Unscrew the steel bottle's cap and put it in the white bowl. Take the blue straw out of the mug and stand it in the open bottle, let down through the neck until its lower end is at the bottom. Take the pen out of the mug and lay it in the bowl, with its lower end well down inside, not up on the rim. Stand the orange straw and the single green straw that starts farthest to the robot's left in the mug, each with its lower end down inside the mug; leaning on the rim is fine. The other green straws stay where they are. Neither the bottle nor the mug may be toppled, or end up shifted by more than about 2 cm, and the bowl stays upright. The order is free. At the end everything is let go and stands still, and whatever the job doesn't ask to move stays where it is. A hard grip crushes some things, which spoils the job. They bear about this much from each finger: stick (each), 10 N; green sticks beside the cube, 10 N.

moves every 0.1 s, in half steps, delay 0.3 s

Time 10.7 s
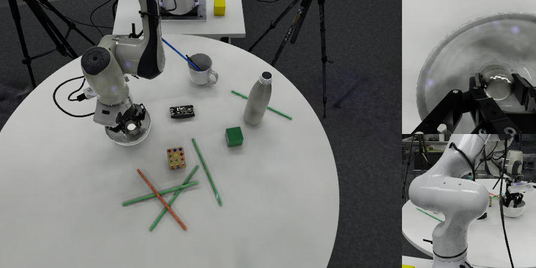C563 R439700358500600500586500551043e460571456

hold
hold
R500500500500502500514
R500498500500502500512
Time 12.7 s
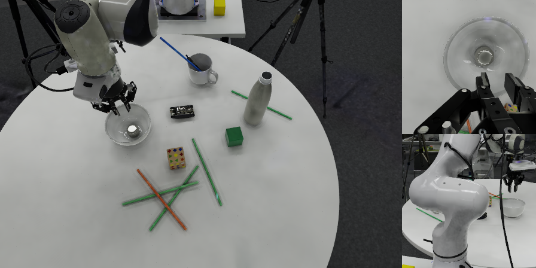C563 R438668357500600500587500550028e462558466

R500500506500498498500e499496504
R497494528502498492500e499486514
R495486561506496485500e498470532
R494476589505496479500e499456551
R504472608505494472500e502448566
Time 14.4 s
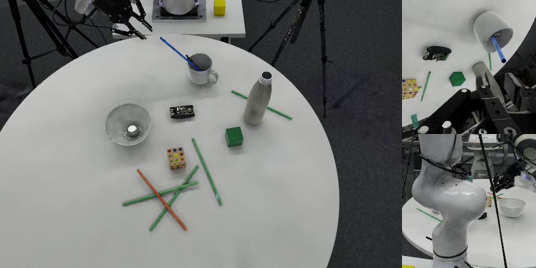C563 R459645419571567477561458568028e469534514

hold
hold
hold
hold
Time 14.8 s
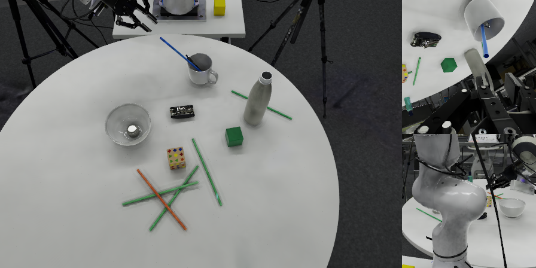C563 R462643421574562473560460570028e470534518

R504518499501500496500
R506536500500500494500
R516550496500498494500
R520550495500500494500
R526538494
R524532496
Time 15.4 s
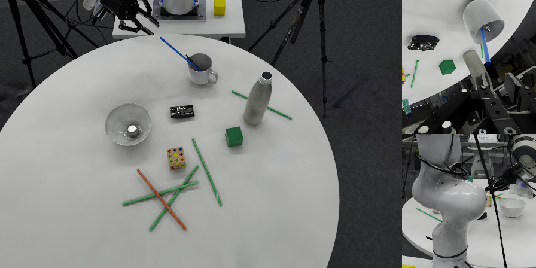C563 R463650421576560474558457570028e468534514

R516518496
R509512496
R502506499
hold
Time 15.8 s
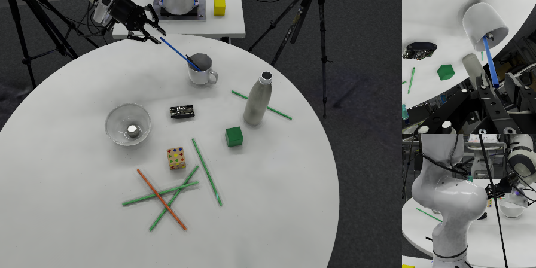C563 R468656420577558474557456569028e467535509

R500500498500500500481
R500500498500500500481
R500500500500500500484
R500500500500500500494
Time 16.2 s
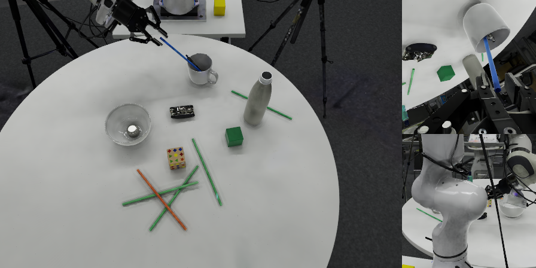C563 R469657420577558474557456569025e467535508

hold
hold
R492488500
R485476502
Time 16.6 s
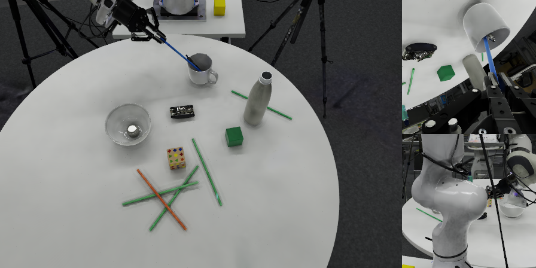C563 R469657420577558474557456569009e467535509

R476456504
R471448507
R480426507501498504500
R490408506500498506500
R503394505502500509500
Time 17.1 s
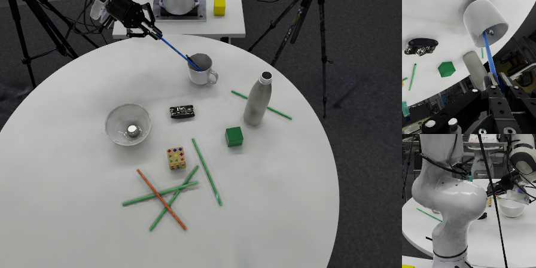C563 R464650420577558473557457570009e468534514

R505396505502502507500
R503446505
R499486506
R499514504
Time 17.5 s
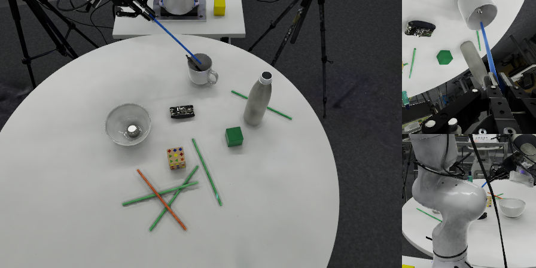C563 R464629420573562473560460569009e473534525

R498504501
R500496500
hold
hold
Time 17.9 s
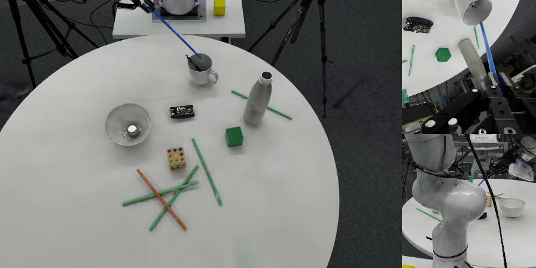C563 R464628420573563473560459569009e475534528

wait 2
R500498498501498502500e499500498
R505494489505496505500e496500491
R513486474510494509500e492500483
R520480460516490512500e488498472
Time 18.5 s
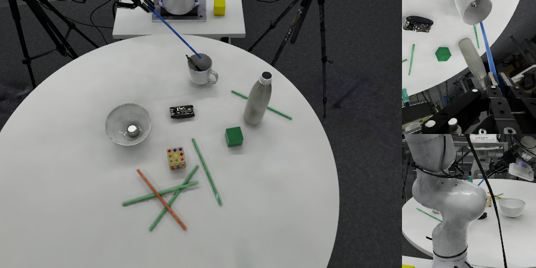C563 R464628420573563474560460569009e475534528

R526476447516490517500e487498462
R535468435517490521500e488500456
R547460427518490525500e491500452
R559454420517490529500e495502447
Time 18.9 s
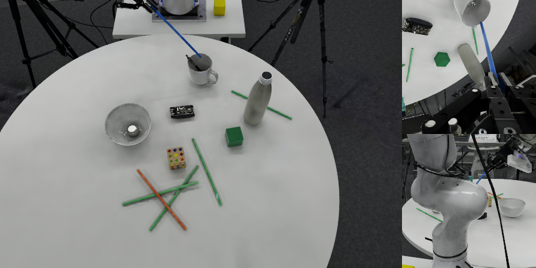C563 R469623412567573486559459569009e473534523

R573450415513492530500e500504442
R585444416509496531500e506506444
R599438418505498530500e512508443
R613434421500500531500e518510443
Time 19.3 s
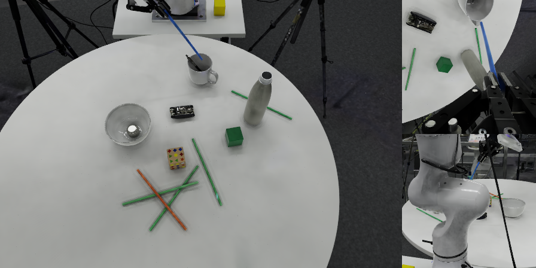C563 R481614397553585497563463569009e473534514

R621432427497504528500e524512444
R629430438492506525500e527512451
R628430450489506520500e532514456
R624436459487506517500e535514459
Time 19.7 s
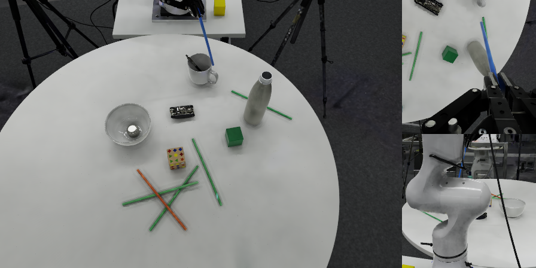C563 R505600382533594497569478569009e477536504

R617440470486506513500e535514466
R600446480487506509500e533514473
R579456489490506506500e528510480
R558470492493504504500e520510484
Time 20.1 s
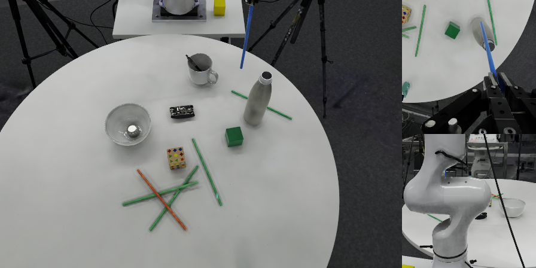C563 R533585374521597486574494567009e483538497

R534484494e513506489
R512496495e504504493
hold
hold
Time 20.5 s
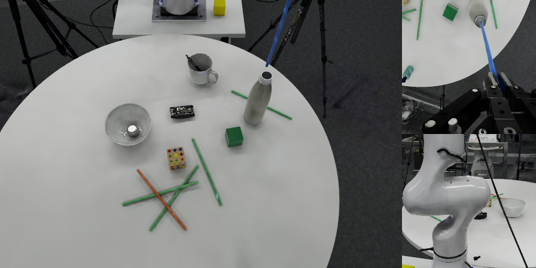C563 R546578372518596480576500565009e488540494

hold
hold
hold
hold
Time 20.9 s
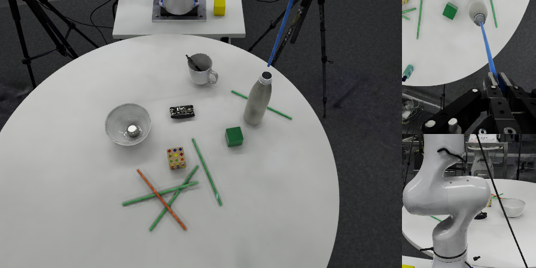C563 R546578372518596480576499565009e488540493

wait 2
R500508500
R500516498498502500500
R503528497
R502534499
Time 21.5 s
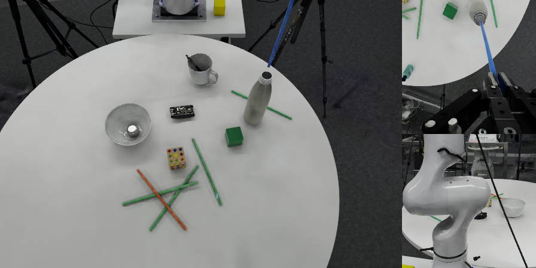C563 R546578372517597480576500565009e488540493

R502536500
R500538500
R500546502
R500554502
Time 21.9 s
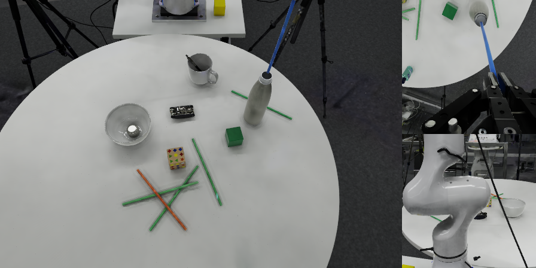C563 R547585371517596480577500564009e488540494

R500564502
R500568502
R500570502
R499568504
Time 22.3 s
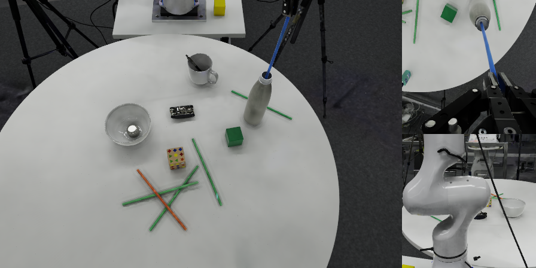C563 R547596371517596480577500564009e488539495

R499568504
R500568502
R502570500
R502570499
